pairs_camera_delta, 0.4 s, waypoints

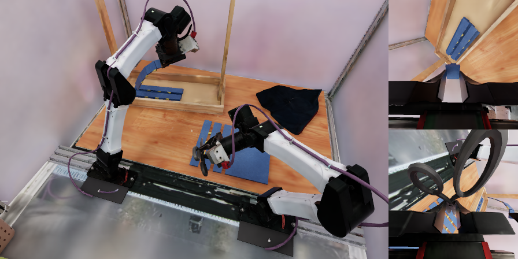R 28 81 770, -86 40 31, -45 -88 -15, 25. L -128 -282 928, -3 13 99, 34 93 -11, 36. Camera 810, 0 -64 -77

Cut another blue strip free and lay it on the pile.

R: position x=-5 y=+14 z=-5 rotation rx=+2.0 ry=+4.3 rz=+1.7 grip=-25 | L: position x=-67 y=-20 z=+48 rotation rx=-1.6 ry=-12.1 rz=+27.2 grip=-16
